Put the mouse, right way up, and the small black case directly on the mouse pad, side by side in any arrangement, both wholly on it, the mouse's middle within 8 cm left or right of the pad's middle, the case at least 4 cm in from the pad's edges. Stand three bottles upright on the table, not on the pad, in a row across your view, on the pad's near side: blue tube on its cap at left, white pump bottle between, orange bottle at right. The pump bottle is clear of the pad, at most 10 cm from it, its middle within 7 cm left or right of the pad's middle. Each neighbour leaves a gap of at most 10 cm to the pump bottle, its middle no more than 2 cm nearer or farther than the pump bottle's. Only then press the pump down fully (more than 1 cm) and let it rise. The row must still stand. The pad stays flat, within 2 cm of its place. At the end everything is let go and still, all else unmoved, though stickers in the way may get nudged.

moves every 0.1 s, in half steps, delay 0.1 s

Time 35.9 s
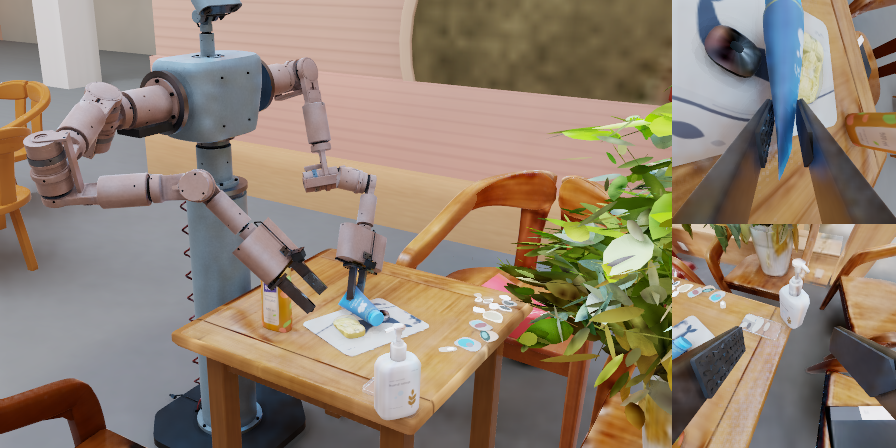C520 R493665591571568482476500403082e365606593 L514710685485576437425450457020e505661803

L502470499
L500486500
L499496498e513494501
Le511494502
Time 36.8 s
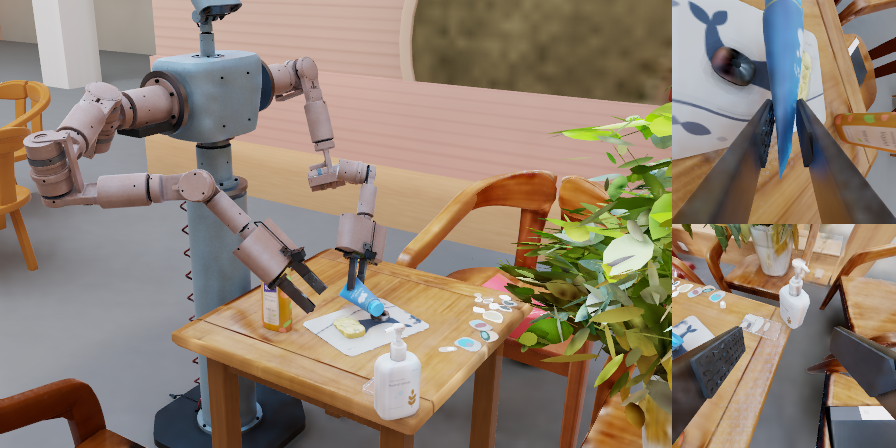C520 R493665591571568482476500403082e365606593 L515705685486577437425450457020e509659803

L493488514515494504490
L492482520521490505490
L487472528527488508490e531462467
L485468534532482512490e538452460
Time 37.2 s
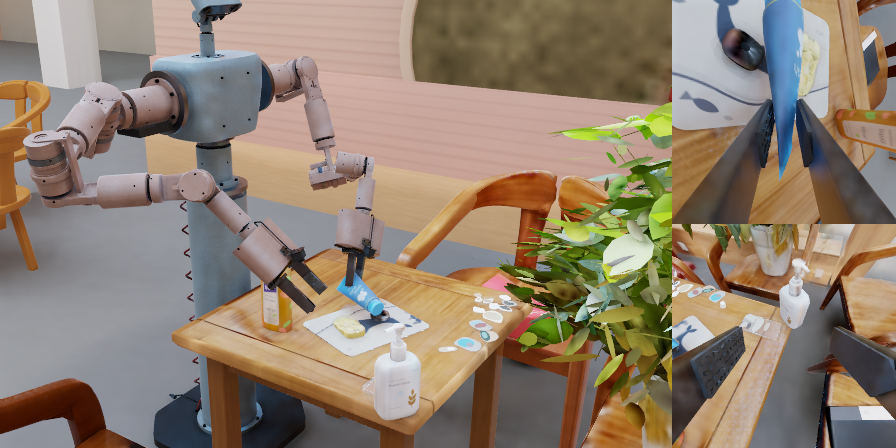C520 R493665591571568482476500403082e365606593 L513703690486584448430454445020e510655798

L488466537533482514490
L487468535534480518490
L485470532532476522490
L485470532528476524490e526454470
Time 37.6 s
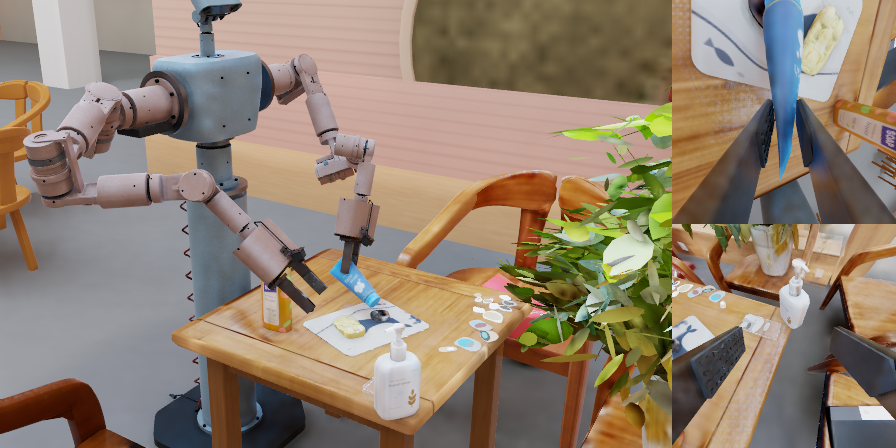C520 R493665591571568482476500403082e365606593 L510696698481593468446462425020e515646789

L488474532528474527490e532456483
L492478532526474528490
L490480531523472530490
L488482529520470533490
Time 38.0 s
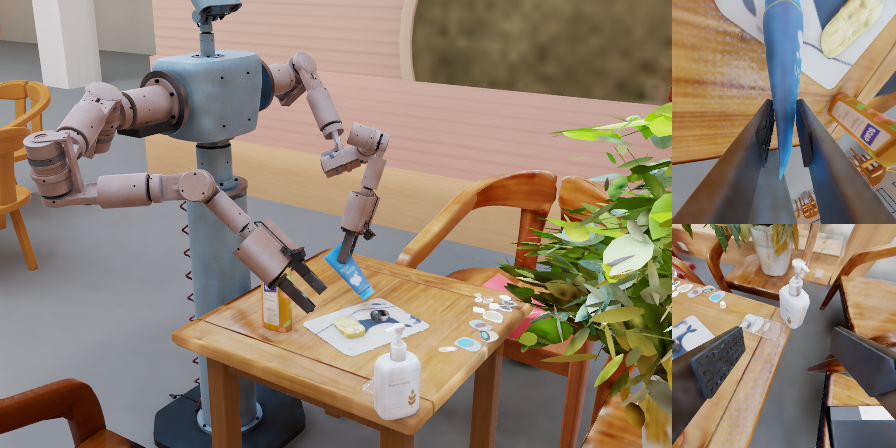C520 R493665591571568482476500403082e365606593 L507692705466592482471471409020e519638785

L489484527517470537490e527488515
L489486527516470538490e531494525
L494486531515468536490
L490486528512466540490
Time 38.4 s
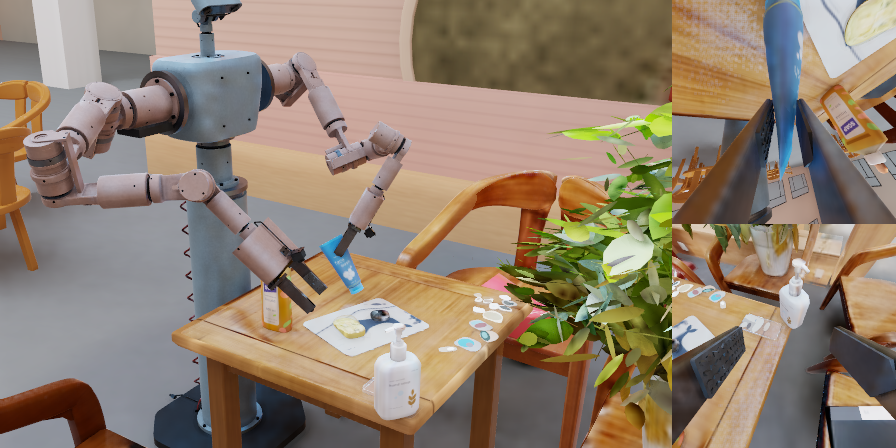C520 R493665591571568482476500403082e365606593 L504688711446582483500479402020e523638788

L489486527509466542490
L489486527506464542490
L489492527502466539490e497548567
L490498524500470536490e491550569
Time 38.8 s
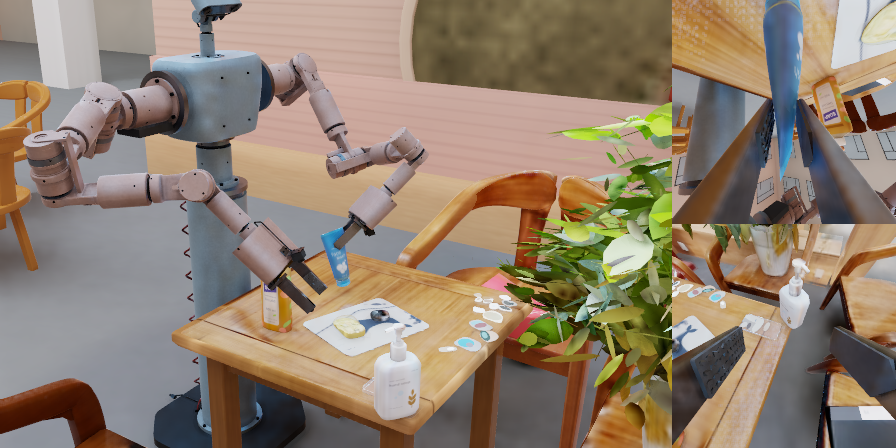C520 R493665591571568482476500403082e365606593 L501684716429564471530490405020e522645797

L495514521502476528490
L496526515500480522490
L497536509499488513490
L499542506501496504490
